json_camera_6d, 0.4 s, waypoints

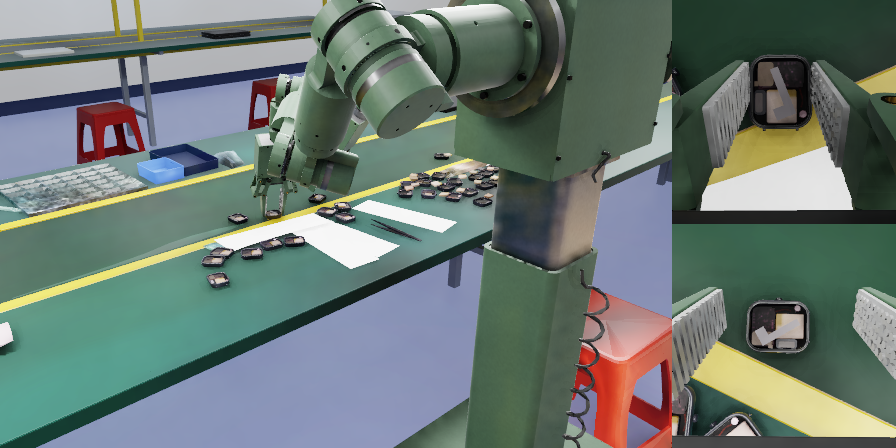R -46 -105 1614, -47 70 53, 41 -37 84, 71. L -150 -38 1516, -13 67 73, 95 -13 29, 35. Camera 584, 0 -92 -39
{"right": {"position": [-0.046, -0.105, 1.614], "rotation": [-0.783, -0.612, 0.111, 0.405, -0.366, 0.838], "gripper": 0.071}, "left": {"position": [-0.150, -0.038, 1.516], "rotation": [-0.285, -0.727, 0.624, 0.950, -0.126, 0.286], "gripper": 0.035}}

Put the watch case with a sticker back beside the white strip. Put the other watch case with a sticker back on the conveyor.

{"right": {"position": [-0.041, -0.116, 1.607], "rotation": [-0.781, -0.614, 0.114, 0.407, -0.363, 0.838], "gripper": 0.074}, "left": {"position": [-0.150, -0.038, 1.516], "rotation": [-0.285, -0.727, 0.625, 0.950, -0.126, 0.286], "gripper": 0.027}}
